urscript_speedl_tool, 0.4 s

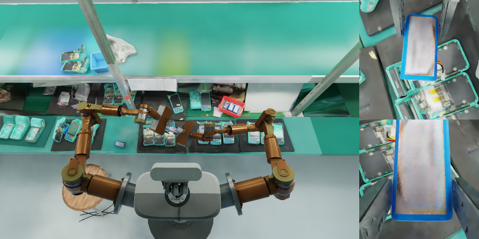R -35 1171 530, -63 63 45, 43 -20 88, 36. L -77 1116 538, 40 91 6, -37 22 -90, 75. Camera 1327, -1 89 46, 100 1 0

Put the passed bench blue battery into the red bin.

speedl(in_tool([0.001, 0.031, 0.004, -0.06, -0.01, 0.09]), a=5) # right
rq_move(180) # right
speedl(in_tool([0.002, -0.002, -0.002, 0.01, 0.01, 0.00]), a=5) # left
rq_move(25) # left
